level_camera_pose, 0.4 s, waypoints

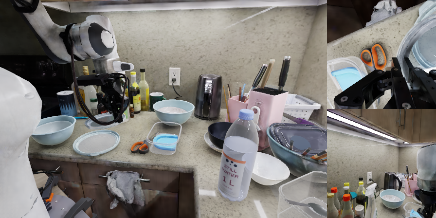R -171 263 585, 12 99 -7, -86 14 49, 12. Camera 400, 0 36 93, 100 0 0
R457566396512599493414514549012

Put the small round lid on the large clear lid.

R449570397508600496410509543000
